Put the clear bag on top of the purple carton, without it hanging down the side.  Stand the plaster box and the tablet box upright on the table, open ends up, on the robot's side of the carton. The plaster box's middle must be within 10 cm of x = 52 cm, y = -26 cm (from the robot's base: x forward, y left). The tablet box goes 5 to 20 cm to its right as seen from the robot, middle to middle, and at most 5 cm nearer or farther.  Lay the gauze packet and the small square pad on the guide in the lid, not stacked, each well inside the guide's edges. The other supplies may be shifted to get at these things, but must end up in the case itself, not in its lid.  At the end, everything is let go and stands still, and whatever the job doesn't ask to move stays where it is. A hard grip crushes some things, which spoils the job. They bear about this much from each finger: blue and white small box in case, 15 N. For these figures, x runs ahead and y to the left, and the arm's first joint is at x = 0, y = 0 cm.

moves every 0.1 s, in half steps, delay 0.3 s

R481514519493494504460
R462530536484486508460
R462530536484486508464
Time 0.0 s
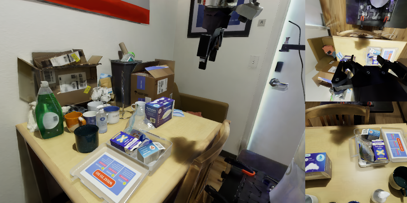C519 R545514381506596526443525422090e636445290

R451538544478484509474
R440538550474480511484
R430538555471478513494
R425540563469476514500
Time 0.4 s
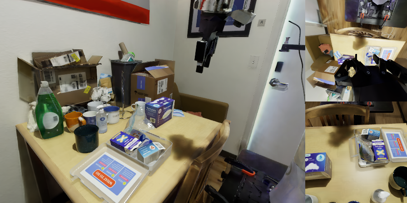C519 R542518386502598521446519418056e633442295

R420542567471476513500
R419544570471476513500
R418544571471476513500
R419544573471474513500
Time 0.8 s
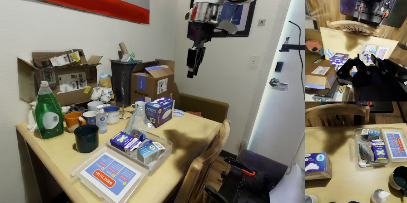C519 R535524392494599510453506412050e626437305

R419544574471474513500
R419544577473474514500
R420546579473476514500
R420546576473476512500
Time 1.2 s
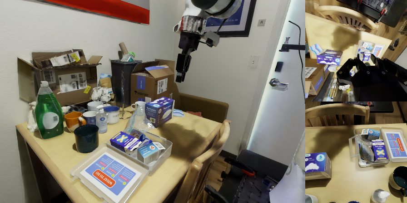C519 R524532401486599493465488407050e612432321

R422548571473476512500
R421550569474474511500
R420552567474474511500
R439538555481480508500
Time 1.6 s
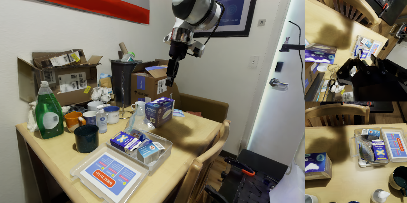C519 R516538409481596480475476406050e598433333

R440546545485484506500
R444548534488488507500
R446548526489490506500
R450546522489492506500
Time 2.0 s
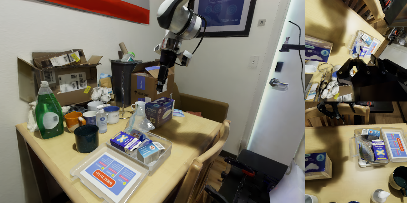C519 R507546416479592468486465407050e582437344

R462532518491494505500
R468524512493496504500
R473518510496496505500
R475514504496498505500
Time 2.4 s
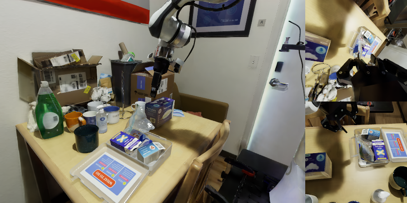C519 R500554418479591464490461408050e573443350

R477512503496498505500
R478512505
R479512507
R480514509
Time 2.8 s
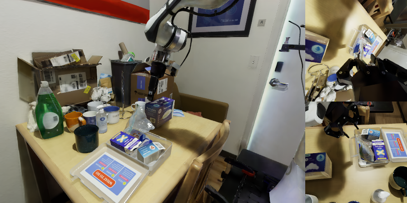C519 R497558419480590462491460409050e570445353

R480514509
R481510510
R483506511
R486500512
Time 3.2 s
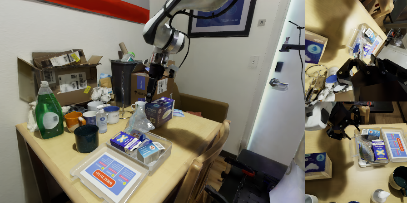C519 R496560418480590461491459409050e568446354

R489498513501500506500
R489498513501500506500
R488498511
R491498509
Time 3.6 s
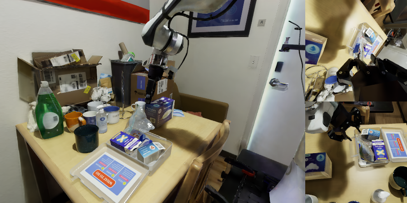C519 R495561418480590461491459409050e567447354

R494500506
R497500504
R498502501
hold
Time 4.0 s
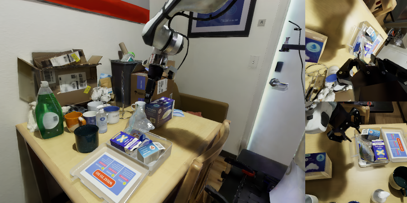C519 R494561419478590461492459409050e568447355

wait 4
R495522487
R490546476
R487564466
R489570463
R495564464
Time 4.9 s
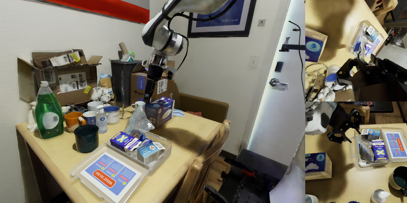C519 R493563419478590462492459409050e566448355

R498546471
R500534475
R501524477
R501520477
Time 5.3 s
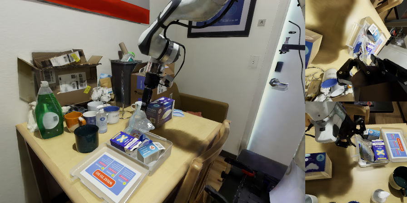C519 R490572415478589461492458409050e564450356

R502520478
R502520478
R503518480
R503518480
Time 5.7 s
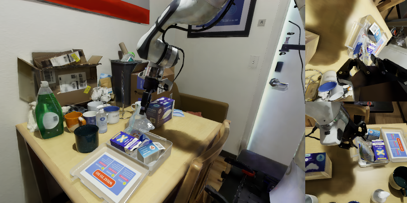C519 R489576414478589461492458409050e563451357

R503518480
R504514482502498499460
R505508484502498499460
R507504487502498499460
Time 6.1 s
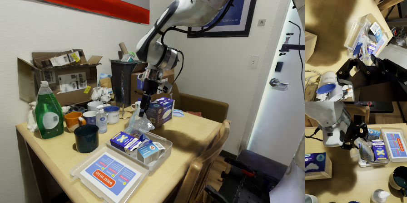C519 R489578413478589461492458409050e562452357

R507502487502500499464
R508502489502500499474
R507502487502500499484
R508502489502500499492
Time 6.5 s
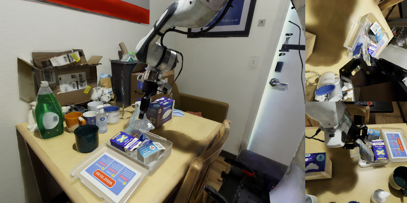C519 R489579412478589461492459409021e562452357

R510502490500500500493
R511500492499500498493
R511500494499500498494
R507500496
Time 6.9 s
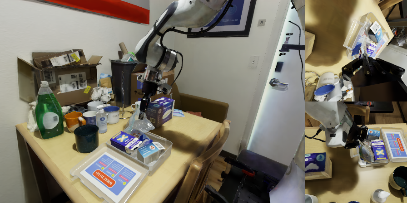C519 R488579411478590462493459409007e562452356

R504500498
hold
hold
hold
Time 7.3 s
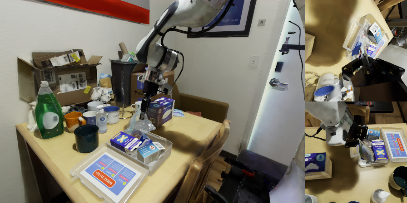C519 R489579411478590461492459409007e562451356

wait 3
R505484509
R508470519
R513442529
R518418538
R523384547502498499494
R525360555503500496494
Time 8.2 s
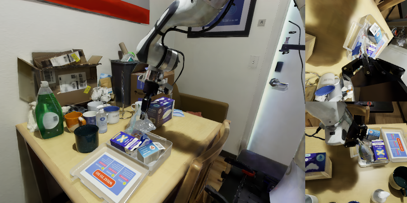C519 R490578411478590462492459409007e563451356

R527368563515506490494
R528388569526512481494
R524422567535516477494
R517448561539518475494
